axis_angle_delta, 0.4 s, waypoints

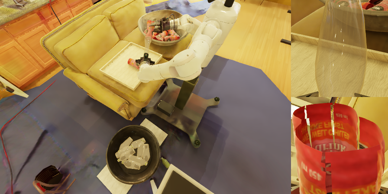R 467 -22 475, 84 53 -12, 9 -36 -93, 52. L 379 226 376, 45 -80 -39, -89 -45 -12, 28. Camera -50 938 1127, 28 -44 -85, -86 -50 -2

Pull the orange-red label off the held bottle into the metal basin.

right position: 2.0 -4.2 0.1; rotation: -0.85 -0.34 0.40 8.0; gripper: 1.9
left position: -1.7 5.0 -2.0; rotation: 0.03 0.24 0.97 10.5; gripper: 1.8
